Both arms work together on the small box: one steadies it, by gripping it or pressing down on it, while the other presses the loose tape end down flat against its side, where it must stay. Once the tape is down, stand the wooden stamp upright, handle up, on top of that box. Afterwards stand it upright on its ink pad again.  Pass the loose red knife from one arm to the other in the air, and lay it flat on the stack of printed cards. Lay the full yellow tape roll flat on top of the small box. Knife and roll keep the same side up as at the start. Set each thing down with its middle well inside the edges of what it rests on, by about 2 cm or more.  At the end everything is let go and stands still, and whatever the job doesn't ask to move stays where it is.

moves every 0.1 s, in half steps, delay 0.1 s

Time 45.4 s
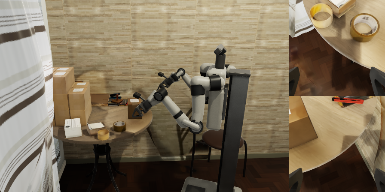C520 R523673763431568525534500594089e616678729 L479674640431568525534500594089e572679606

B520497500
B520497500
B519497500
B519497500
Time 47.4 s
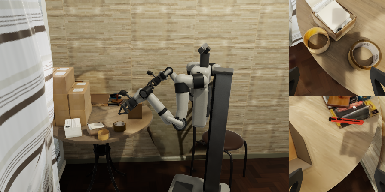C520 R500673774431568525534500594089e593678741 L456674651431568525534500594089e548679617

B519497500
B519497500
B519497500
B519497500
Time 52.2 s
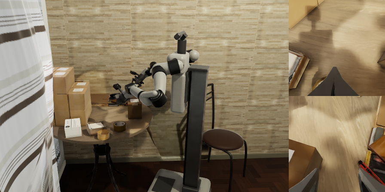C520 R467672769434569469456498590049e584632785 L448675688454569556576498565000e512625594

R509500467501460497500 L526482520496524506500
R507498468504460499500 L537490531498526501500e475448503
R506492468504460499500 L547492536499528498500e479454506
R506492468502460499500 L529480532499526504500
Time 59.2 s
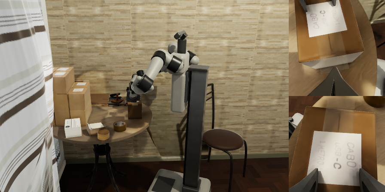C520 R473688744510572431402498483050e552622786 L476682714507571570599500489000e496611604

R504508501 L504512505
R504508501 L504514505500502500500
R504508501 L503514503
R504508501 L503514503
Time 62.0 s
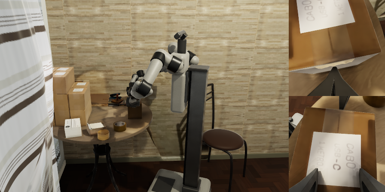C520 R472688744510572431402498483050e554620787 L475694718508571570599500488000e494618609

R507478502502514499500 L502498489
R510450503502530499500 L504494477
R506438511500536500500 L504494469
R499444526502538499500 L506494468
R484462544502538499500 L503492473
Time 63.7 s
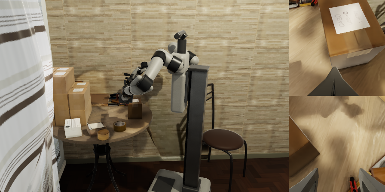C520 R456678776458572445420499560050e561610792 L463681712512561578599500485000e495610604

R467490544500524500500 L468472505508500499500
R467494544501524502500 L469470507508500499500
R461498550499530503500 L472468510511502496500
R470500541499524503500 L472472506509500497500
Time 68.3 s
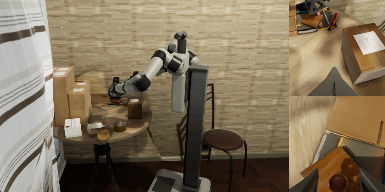C520 R430701801436572475463499593050e533627775 L446666714516547587598499482000e492610607

hold
hold
hold
R500498500500500500460
R500498500500500500460
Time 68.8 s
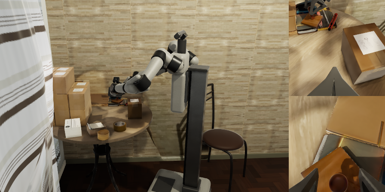C520 R430701801436572474462499593036e533627775 L446666714516547587598499482000e492610607

R500498500500500500464
R500498500500500500481
R500498500500500500481
R500498500500500500481
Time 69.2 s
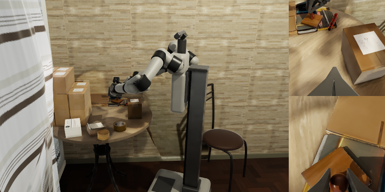C520 R430701801436572474462499593020e534626776 L446666714516547587598499482000e492610607

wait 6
R499460498500490500490
R501422497500480500490
R504392494501476502490
R514388491501476504490
R534404464500474500490
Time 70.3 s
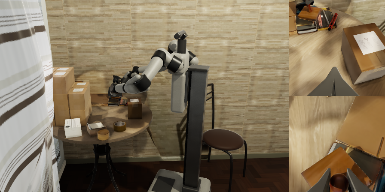C520 R430683797440571464448499585020e539620782 L446666714516547587598499482000e492610607

R547416447501474497490
R553430436501474497490
R555436435502476499490
R553458440502480499490
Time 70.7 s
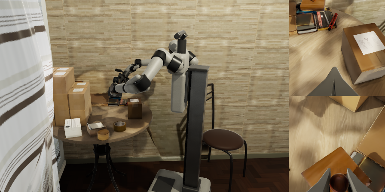C520 R439669783448571453433500574020e550611789 L446666714516547587598499482000e492610607

R548476444502482499490
R543486448500484500490
R542492445500484500490
R543498442500484500490
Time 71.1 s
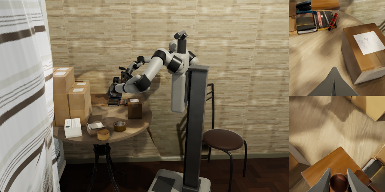C520 R447664773454572448424499566020e556606792 L446666714516547587598499482000e492610607

R546502439500484500490
R531502461500490500490
R529500462500490500490e518498504
R535500451498488501490e520498503
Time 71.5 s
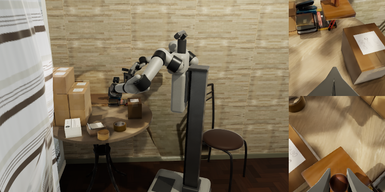C520 R455665762460572443418500557020e561603793 L446666714516547587598499482000e492610607

R545500435498484501490
R529502462500490500490
R529502462502490499490
R535500451503486501490
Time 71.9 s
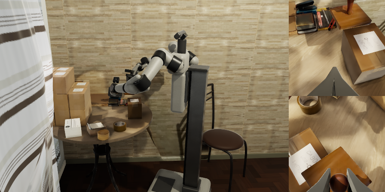C520 R462665753465572440413500550020e564602793 L446666714516547587598499482000e492610607

R545498435500484500490
R528500460500490500490
R525504470501490502490
R526506467501488502490
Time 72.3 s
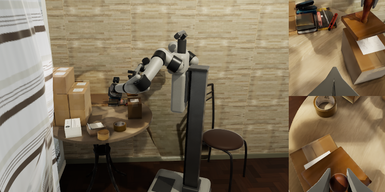C520 R468665744471572437409499542020e566601793 L446666714516547587598499482000e492610607

R529506458500488500490
R524504466500490500490
R516502475500492500490
R510512488500492500490
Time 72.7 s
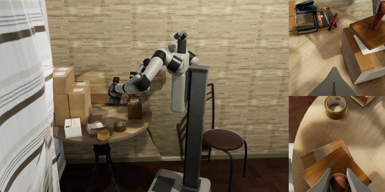C520 R473665737475572435406499535020e566601793 L446666714516547587598499482000e492610607

R504516494500492500490
R505518496500492500490
R503518497500492500490
R502518495498492501490
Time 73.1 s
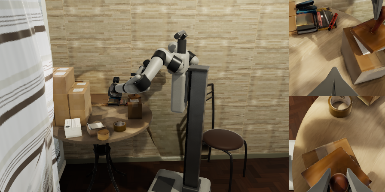C520 R473668737479573435405499530020e566603793 L446666714516547587598499482000e492610607

R502518495497492499490
R502514495499492498490
R501506496
R501502497
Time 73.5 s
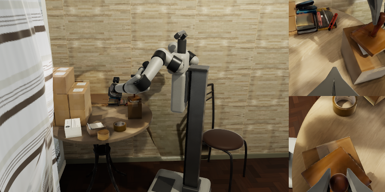C520 R473671736482573434403499526020e565605793 L446666714516547587598499482000e492610607

hold
hold
hold
hold
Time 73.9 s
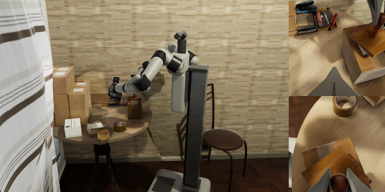C520 R474671736482572433403499525020e565605793 L446666714516547587598499482000e492610607

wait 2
R500504500
R500508500
R501510497
R501508496
R499508498
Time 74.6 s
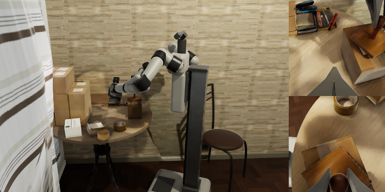C520 R474673736482572433403500525020e565606792 L446666714516547587598499482000e492610607

R497508499
R498510501
R497508499
R500510500
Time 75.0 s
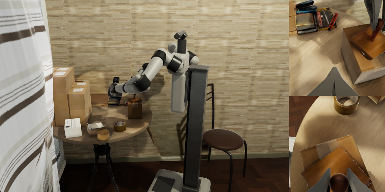C520 R474675736482572433403499525020e564607792 L446666714516547587598499482000e492610607

R500500500
R500500500
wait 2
R500500500500500500525
R500500500500500500525
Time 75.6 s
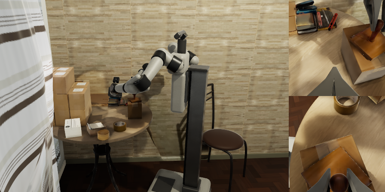C520 R474675736482572433403499525021e564608792 L446666714516547587598499482000e492610607

R500500500500500500522
hold
hold
hold
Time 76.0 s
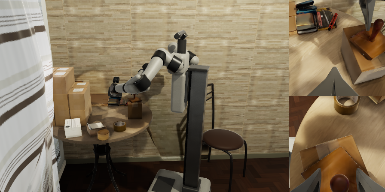C520 R474675736482572433403499525043e564608792 L446666714516547587598499482000e492610607

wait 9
R500498500500500500460
R500498500500500500460
R500498500500500500471
R498498501500500500481
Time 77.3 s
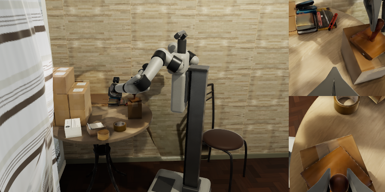C520 R474675736482572433403499525020e565607792 L446666714516547587598499482000e492610607

R500498500500500500481
R500498500500500500481
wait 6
R498470501500512500490
R496442501500522500490
R482438521501528502490
R468452546501528504490
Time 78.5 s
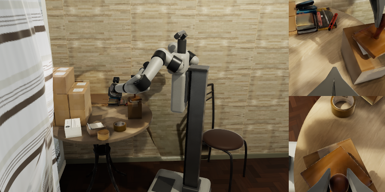C520 R473668735476571434407501536020e566604793 L446666714516547587598499482000e492610607

R457474562503526501490
R455490565502522499490
R452496568501520502490
R469492537499512503490
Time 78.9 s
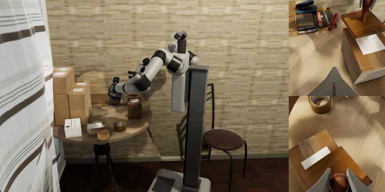C520 R466666749466573441414500550020e566601793 L446666714516547587598499482000e492610607

R469492537499512503490
R461492546498516501490
R449492565501520502490
R467492539501512502490
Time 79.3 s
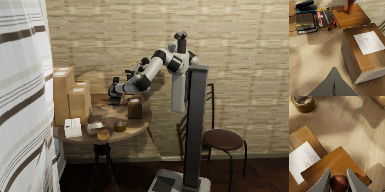C520 R459667759459573445419500559020e564603793 L446666714516547587598499482000e492610607

R467490533499512503490
R461490546498516501490
R452490566498520501490
R468488541499512503490
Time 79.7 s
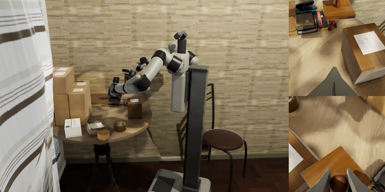C520 R452666769454573450426499567020e561605793 L446666714516547587598499482000e492610607

R467492533499510503490
R460498542498514501490
R452498560498520501490
R451504558501520502490
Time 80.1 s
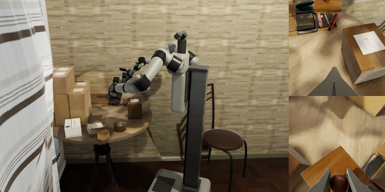C520 R446667778449572454433500574020e556609791 L446666714516547587598499482000e492610607

R448512551501518502490
R452516545499518503490
R452522539499518503490
R450530539501518502490
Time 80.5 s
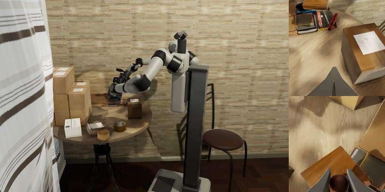C520 R437672788443572461443500582020e549614788 L446666714516547587598499482000e492610607

R452536537501518502490
R452536532499518503490
R450538533499518504490
R450538531499518504490
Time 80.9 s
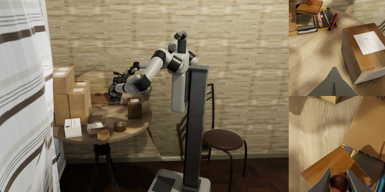C520 R430682796439573469454500589020e540619783 L446666714516547587598499482000e492610607

R466520512499512503490
R475520501499512503490
R479524506501516504490
R486536509501518502490
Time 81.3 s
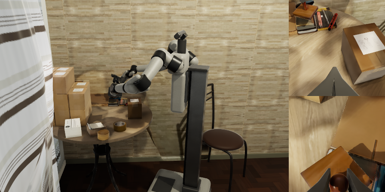C520 R425688799436572474462500593020e534622778 L446666714516547587598499482000e492610607

R491520503499510503490
R496518499499508503490
R497516503501510502490
R495516504501510502490
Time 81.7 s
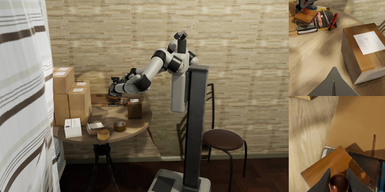C520 R424694799434572480470500595020e532625775 L446666714516547587598499482000e492610607

R496514501498508501490
R497512503500508500490
R497510503501508502490
R498512501501508502490
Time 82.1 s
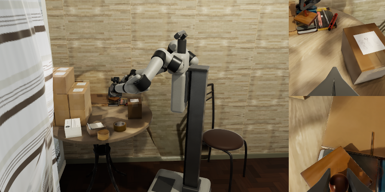C520 R423697799433572483475499597020e531627774 L446666714516547587598499482000e492610607

R499514503500508500490
R499506503
R498498501
R497494503
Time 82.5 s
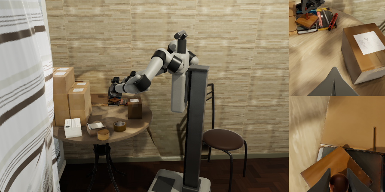C520 R424700799433573485478500597020e531628773 L446666714516547587598499482000e492610607

R496494501
R497494503
R497492503
R497494503
R496494501
R499496503
hold
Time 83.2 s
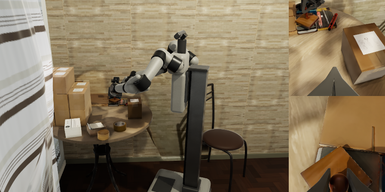C520 R424700800433572485478500598020e531628773 L446666714516547587598499482000e492610607

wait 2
R498502501
R498506501
R499510498
R501512496
R501512496
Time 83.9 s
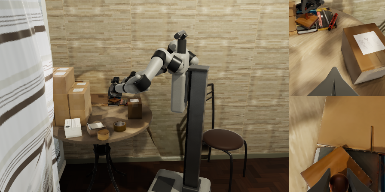C520 R424701800432572486479499598020e529628772 L446666714516547587598499482000e492610607

R501512496
R501512496
R501512496
R502516495
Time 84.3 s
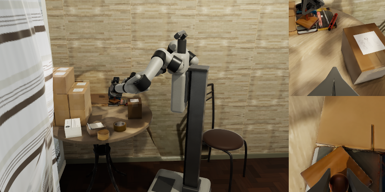C520 R423702801432572486479499598020e528628771 L446666714516547587598499482000e492610607

R504518494
R504516494
R500500500500500500490
R500500500
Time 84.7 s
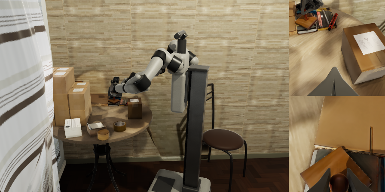C520 R422702801431571486479498598020e527628770 L446666714516547587598499482000e492610607

hold
R503504497
R503506497499500498527
R503506497499500498527
R504504499500500500524
R504502499500500500505
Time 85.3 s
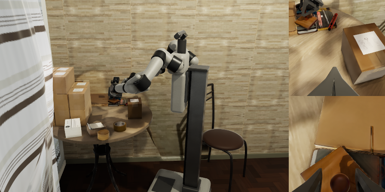C520 R422702801431571486479499598045e526628770 L446666714516547587598499482000e492610607

hold
hold
hold
hold
hold
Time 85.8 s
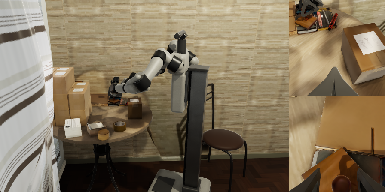C520 R422702800431571486479499598045e528628771 L446666714516547587598499482000e492610607

R518478502
R537458502499498498500
R553452517
R561460529502500495500
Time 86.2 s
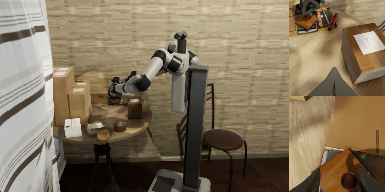C520 R426695799431570484477500597045e536627776 L446666714516547587598499482000e492610607

R561482521507486489500
R555498512513474483500
R553502513515470482500
R548498510515470484500
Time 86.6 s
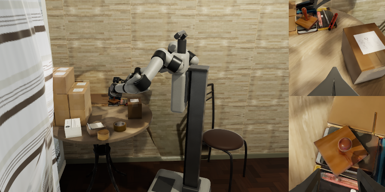C520 R439696800442579480464498593045e544623783 L446666714516547587598499482000e492610607

R547492517516470486500
R548496517515468484500
R550500514515468482500
R548500515515470484500
